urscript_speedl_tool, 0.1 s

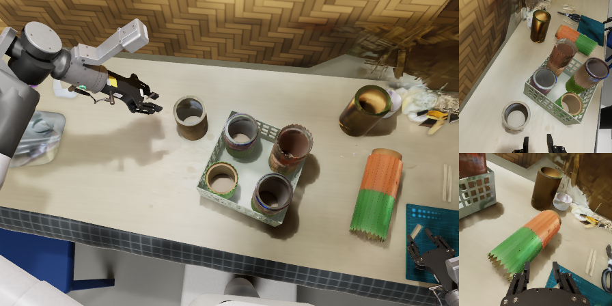R 473 840 21, -14 54 83, 93 -21 30, 37. L -174 698 323, 59 80 3, 25 -16 -95, 30. Camera 1010, 0 96 27, 100 0 0

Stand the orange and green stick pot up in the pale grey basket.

speedl(in_tool([-0.020, -0.055, 0.002, -0.11, 0.04, -0.33]), a=5) # right
rq_move(122) # right
speedl(in_tool([0.000, 0.000, 0.000, 0.00, 0.00, 0.00]), a=5) # left
rq_move(146) # left
